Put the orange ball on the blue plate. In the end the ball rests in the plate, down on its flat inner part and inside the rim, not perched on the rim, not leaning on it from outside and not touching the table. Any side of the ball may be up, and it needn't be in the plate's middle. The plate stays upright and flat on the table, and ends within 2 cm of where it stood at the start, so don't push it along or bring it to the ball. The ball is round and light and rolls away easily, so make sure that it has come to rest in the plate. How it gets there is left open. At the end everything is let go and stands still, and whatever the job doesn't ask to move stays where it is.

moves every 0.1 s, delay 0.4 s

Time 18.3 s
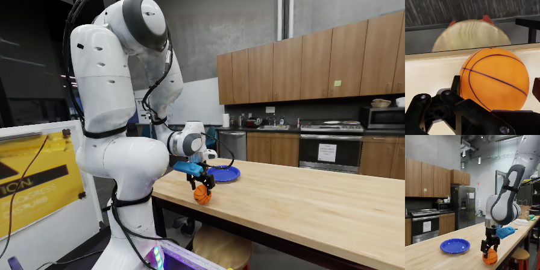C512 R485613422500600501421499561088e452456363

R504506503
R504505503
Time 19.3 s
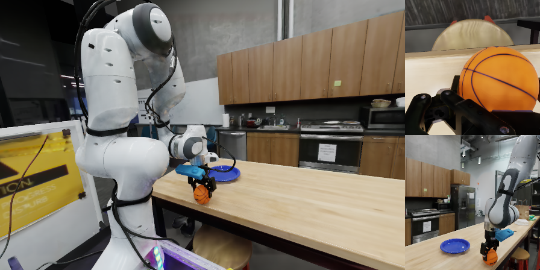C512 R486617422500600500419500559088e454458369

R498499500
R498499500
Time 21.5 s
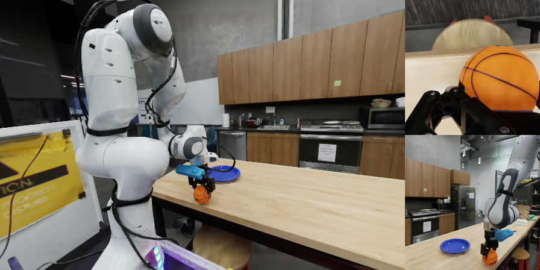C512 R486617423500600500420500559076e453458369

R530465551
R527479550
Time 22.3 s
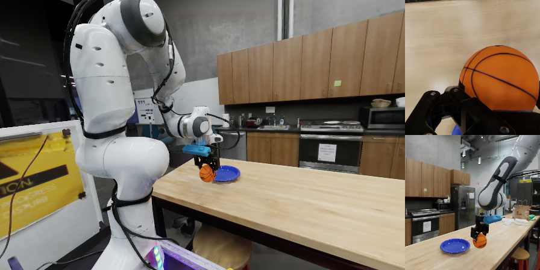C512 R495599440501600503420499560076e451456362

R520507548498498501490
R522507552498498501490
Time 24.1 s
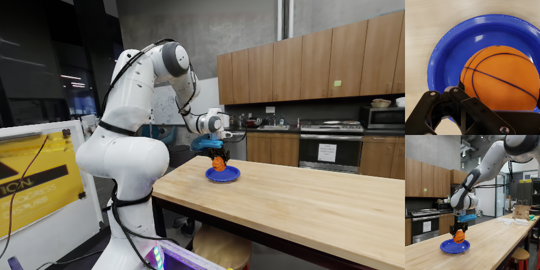C512 R514604479501600501421501561076e461472395

R502509511499498502490
R501508509499498502490
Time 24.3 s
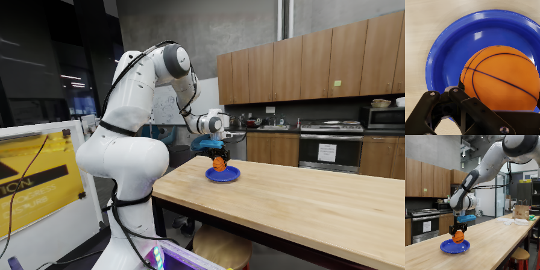C512 R514605480502600501421501561076e462473396

R501507508499498502490
R501507508499498502490
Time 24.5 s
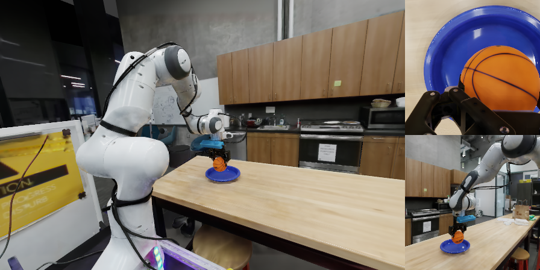C512 R515606481502600501421501561076e462473397

R501506507
R501505505
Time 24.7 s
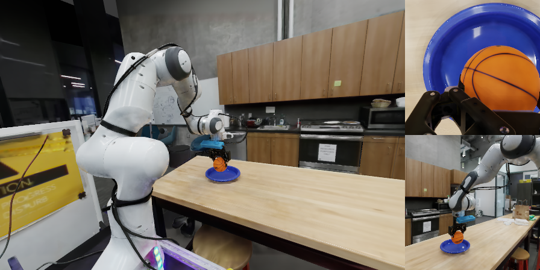C512 R515606481502600501421501561076e462474397

R501503503
hold
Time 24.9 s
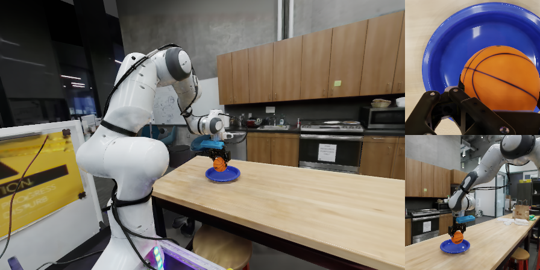C512 R515606482501600501421500561076e463474398

hold
R499498499
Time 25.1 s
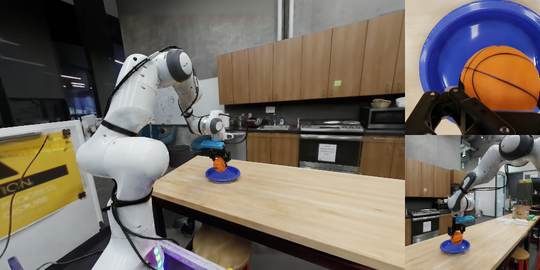C512 R515607483500600500420500560076e463475399

R499498498
R499499498
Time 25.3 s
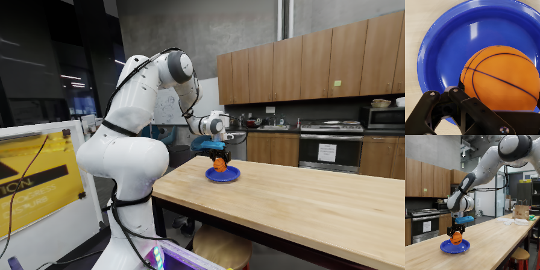C512 R515608483500600500420500560076e463476399

R499499498
R499499498
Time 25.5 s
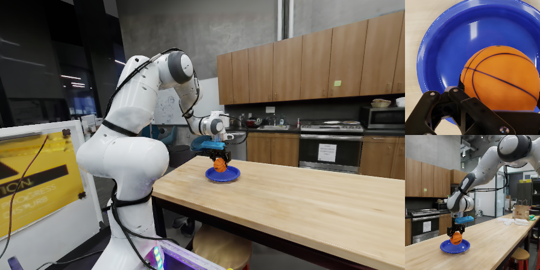C512 R515608484500600500420500560076e464477400

R499499498
R499499498
R499499498
R499507498
R499514498
R499519498
R500523500
R502522503
R503520505
R504514506
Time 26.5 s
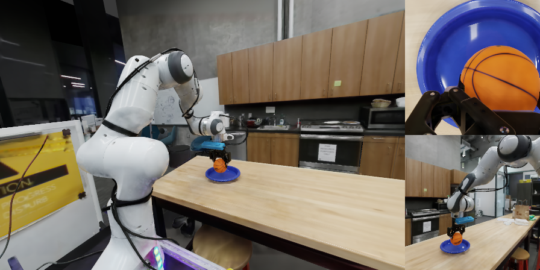C512 R515609483499600499420500560076e464477400

R504510506502499498490
R505506507502499498514
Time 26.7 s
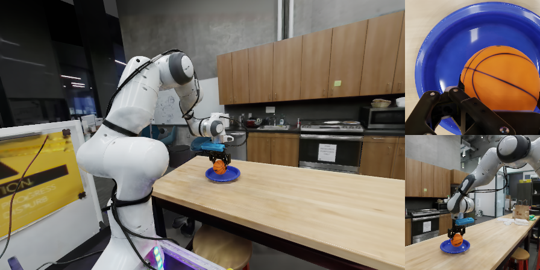C512 R514612482498600498420500560076e464478401

R505505507502499498512
R505505507502500498512
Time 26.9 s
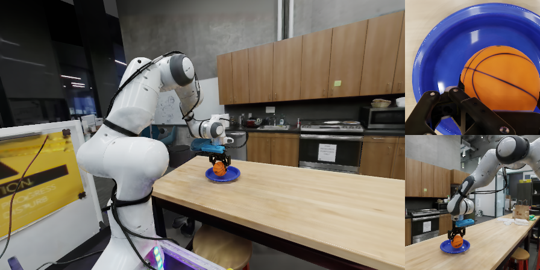C512 R514614482498600498420500560076e464478401

R505505507502500498508
R504505506
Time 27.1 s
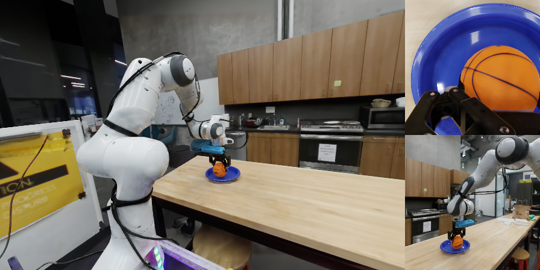C512 R514614482498600498420500560076e465479402

R503505504
R502503503
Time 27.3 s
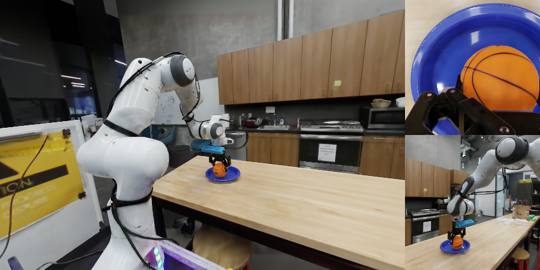C512 R514614482498600498420500560085e465479402

R501501502
hold
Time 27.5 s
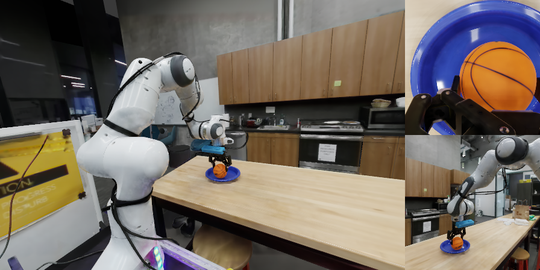C512 R514615482499600499420500560088e465479402

hold
hold
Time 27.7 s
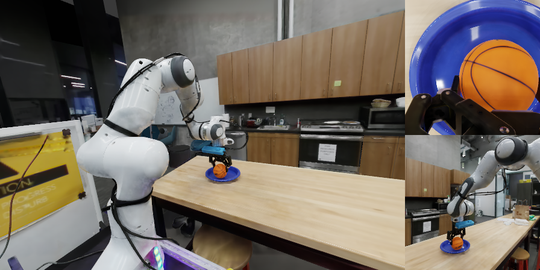C512 R515616483500600500420500560088e465480403

R499488499
R499476499
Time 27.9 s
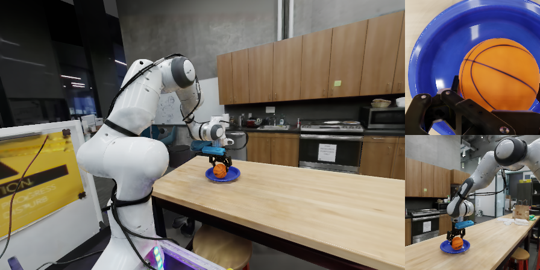C512 R515616483500600500420500560088e465480403

R499457498
R498441496
